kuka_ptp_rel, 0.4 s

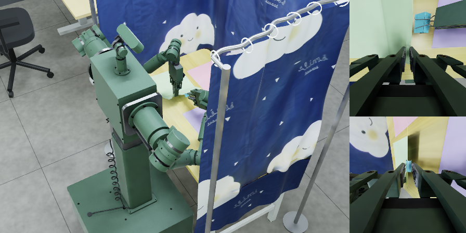R joints 133 -109 50 66 53 -66 -132, 431 126 90, 4 83 -55, -3 -55 -83, 17. L joints -112 -116 131 -104 6 137 -40, 375 192 82, 0 0 -100, -5 -100 0, 8. Camera -506 -1321 1781, 34 59 -73, 87 -50 0

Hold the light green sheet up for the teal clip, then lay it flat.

R: PTP_REL {A1 0.16, A2 -0.27, A3 -0.10, A4 -0.38, A5 -0.05, A6 0.21, A7 0.03}
R: GRIP(0.0)
L: GRIP(0.0)
